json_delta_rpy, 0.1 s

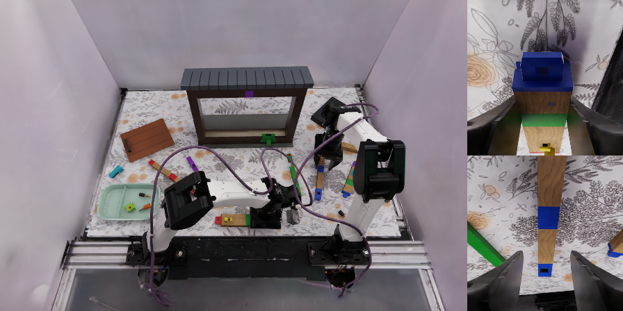R 305 -291 66, 0 -1 -100, -21 -98 1, 45. L 112 -28 16, 0 0 -100, -100 1 0, 40. Camera -179 23 949, 51 2 -86, 0 -100 -2

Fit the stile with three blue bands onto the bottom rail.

{"right": {"position": {"x": 0.4, "y": 0.1, "z": -5.3}, "grip": 0.49}, "left": {"grip": 0.00}}
